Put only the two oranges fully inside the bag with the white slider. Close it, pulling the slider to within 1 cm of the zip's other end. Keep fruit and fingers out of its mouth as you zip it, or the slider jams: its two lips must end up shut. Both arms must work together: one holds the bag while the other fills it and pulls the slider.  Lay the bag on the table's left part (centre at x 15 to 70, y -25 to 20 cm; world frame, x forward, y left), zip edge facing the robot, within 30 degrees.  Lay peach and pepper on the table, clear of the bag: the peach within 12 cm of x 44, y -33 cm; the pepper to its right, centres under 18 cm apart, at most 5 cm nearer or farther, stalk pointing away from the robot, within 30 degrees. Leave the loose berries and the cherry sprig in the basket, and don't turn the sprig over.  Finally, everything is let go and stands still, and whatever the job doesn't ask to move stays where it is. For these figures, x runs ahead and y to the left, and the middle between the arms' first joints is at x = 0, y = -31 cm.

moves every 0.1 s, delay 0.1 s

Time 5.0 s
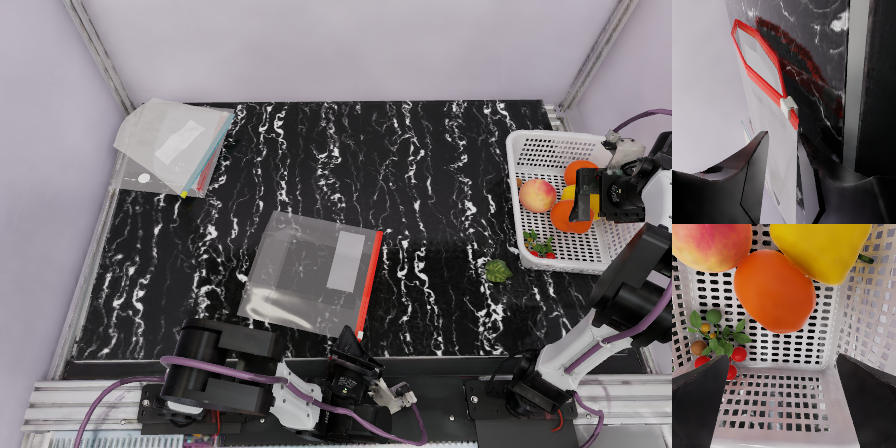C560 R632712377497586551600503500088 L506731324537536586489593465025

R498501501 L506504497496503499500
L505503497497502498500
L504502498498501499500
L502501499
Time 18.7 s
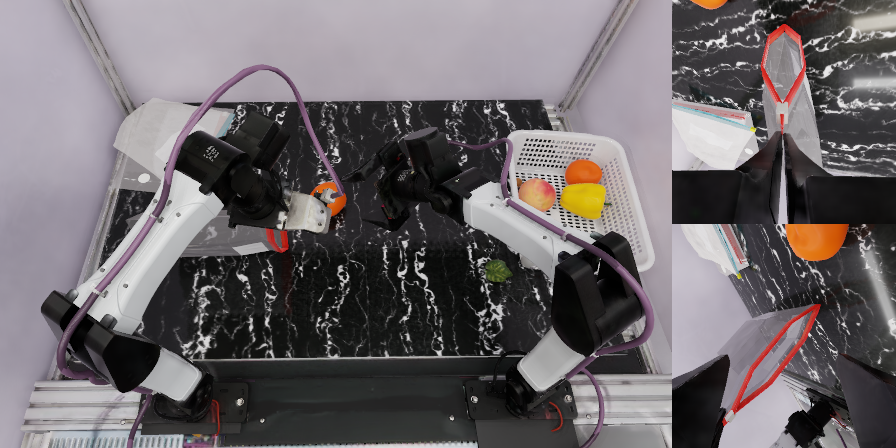C560 R505695379442565549547576455087 L465680357523595522483526405002

R517520504462510479500 L504537519492502502499
R517519503465510480500 L503530515494502501499
R516517502468509482500 L502523510496502501499
R516518499471509483500 L501514505498502500499
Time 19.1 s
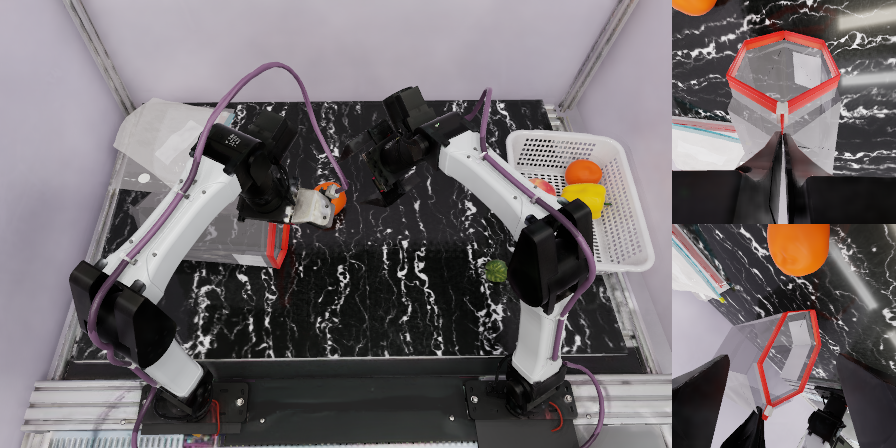C560 R504695387456583535554556437087 L466689363521597514482518403002

R516517497473509485500 L500510501
R515518496477508486500 L499508499
R515518495480507488500 L498508498
R515527491481506488500 L498507498
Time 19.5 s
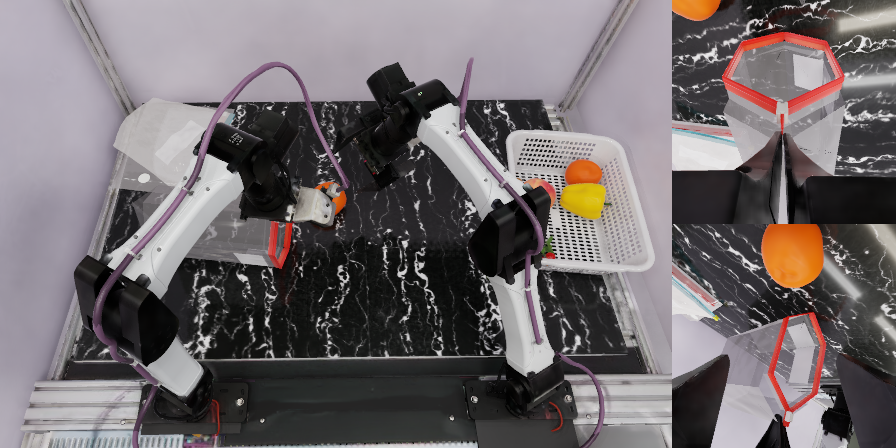C560 R503696393465590525555542428087 L467690364522597514481518403002

R514535489483505489500 L498507498
R514546487483504489500 L497506498
R512550487484504490500 L498504498
R509546489486503492500 L498502498
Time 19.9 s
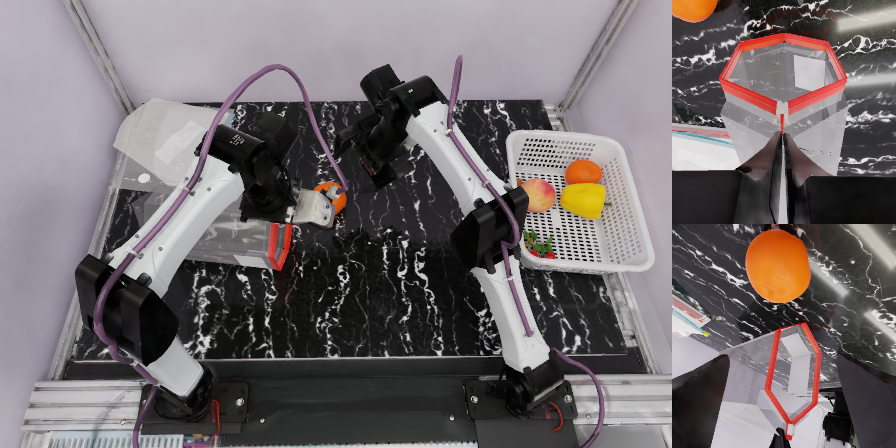C560 R503702393471594518557532424087 L467692364522597513481517403002

R507542492488503493500
R505530494491503495500
R505521493493503496500
R506515492493503496500
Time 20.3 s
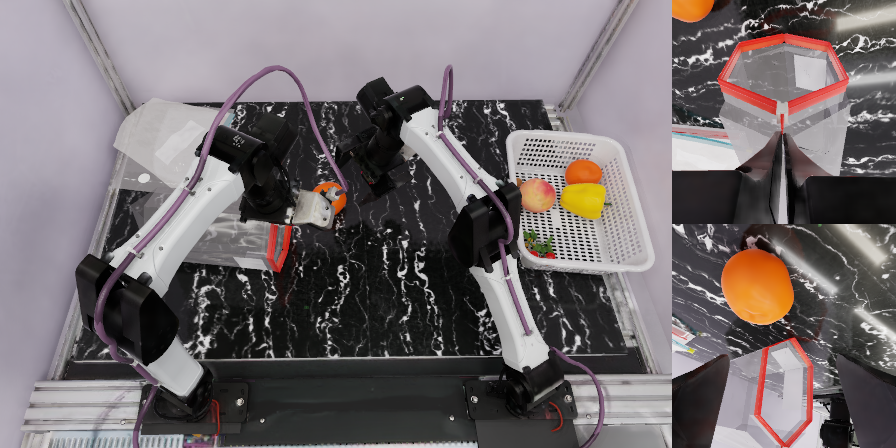C560 R504710393474596513558526422087 L466692364521597513480517403002

R506512491493503496500
R506508491494503496500
R506508491494503496500
R506508492494502496500
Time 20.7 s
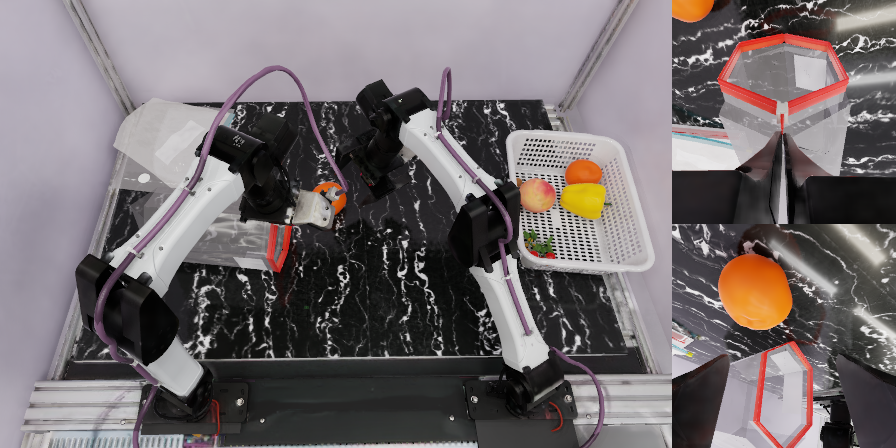C560 R504712393475596512557525422087 L466692364521597512480517403002

R506508492494502497500
R504506494495501498500
R502502497
hold
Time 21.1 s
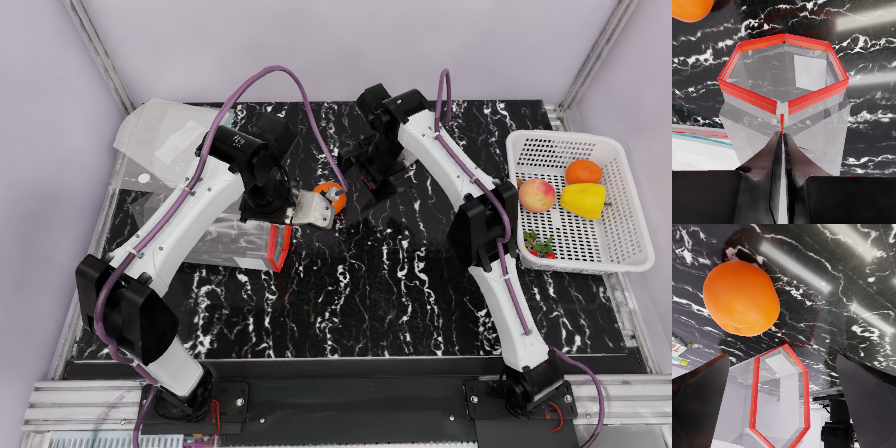C560 R506714391478597508557519420087 L466692364521597512480517403002

R499498501
R499497501
R499498502
R499498502
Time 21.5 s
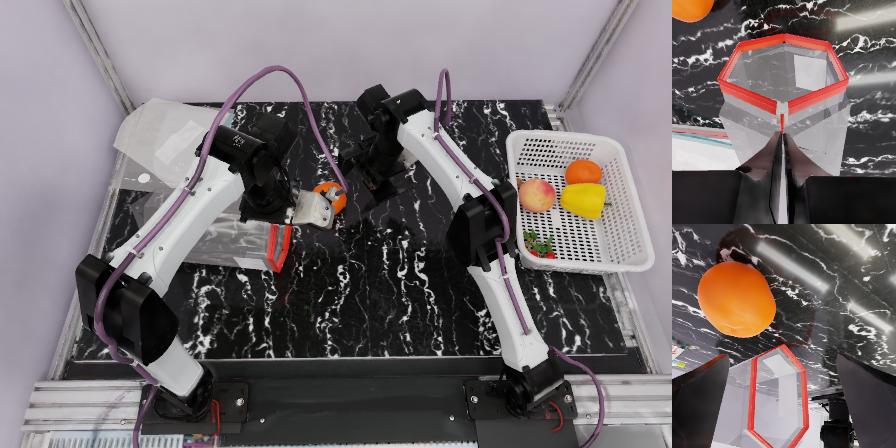C560 R506714390479598507557518419087 L466692364521597512480517403002

R499498501
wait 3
R496501502503500499500
R493501503505500499500
R484503505509500496500
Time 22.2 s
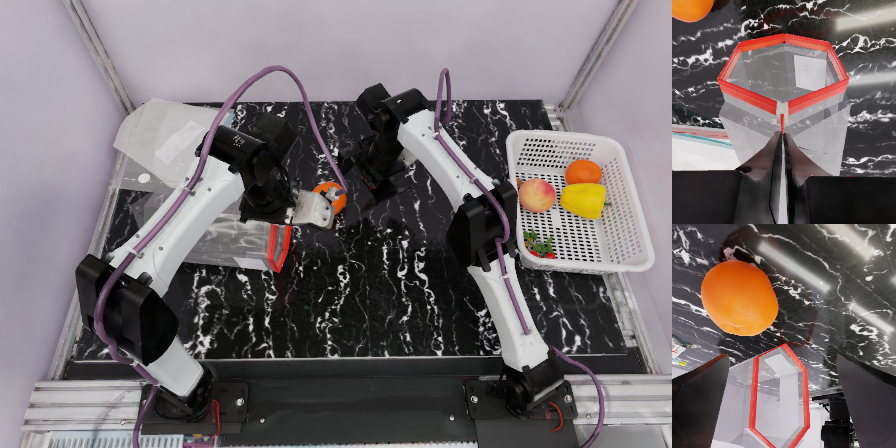C560 R506714391478597508556519420087 L466692364521597512480517403002

R478504508514500494500
R471501510518499492500
R468501512520500492500
R477501513518501493500
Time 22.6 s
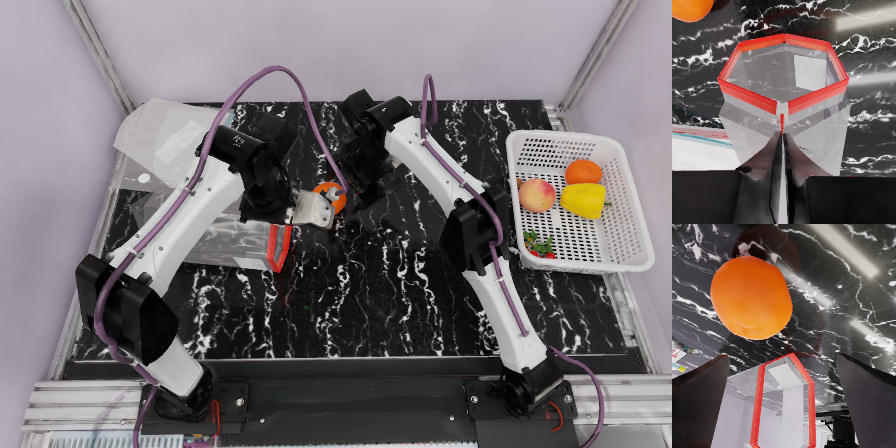C560 R499716391483597517559524423087 L466692364521597512480517403002

R485500516516502494500
R494501515511503496500
R501501513507504496500
R502502510505503497500
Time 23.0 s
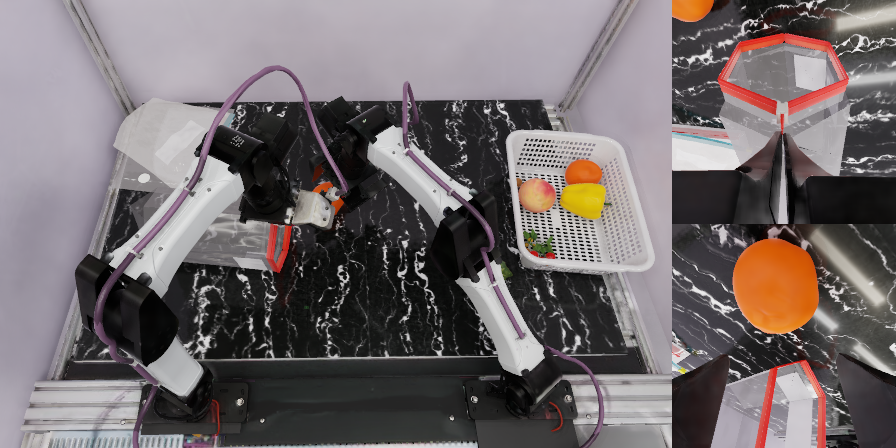C560 R493716392486595528561531427087 L466692364521597513480517403002

R501502508504502498500
R501502506503501498500
R500501506503501498500
R500502504
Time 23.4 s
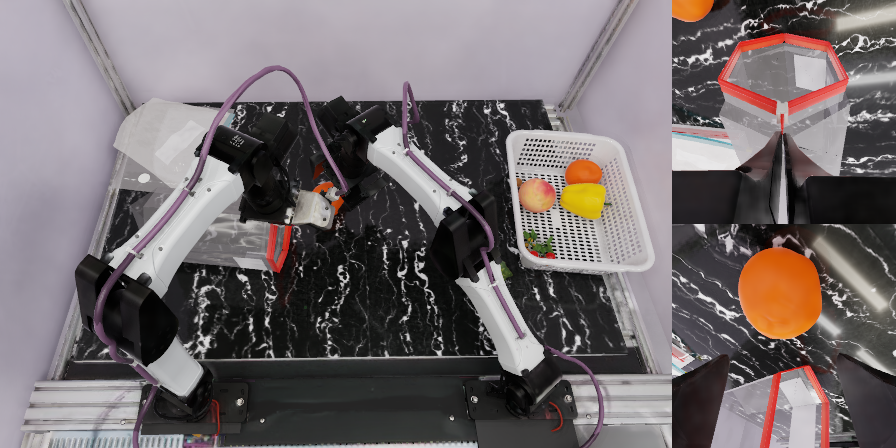C560 R493716394488594530561531427087 L466692364521597513480517403002

R500501503
hold
hold
hold
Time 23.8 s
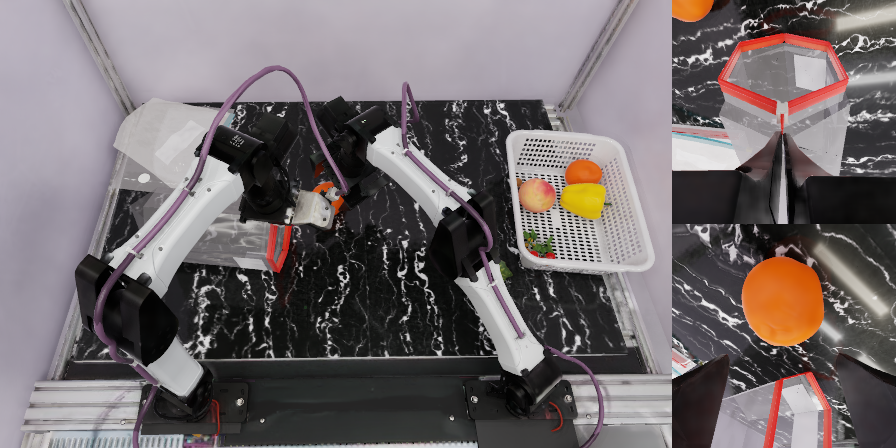C560 R494717395489594532560532427087 L466692364521597512480517403002

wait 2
R499504500
R498509502
R496521505
R495532507
R495539508
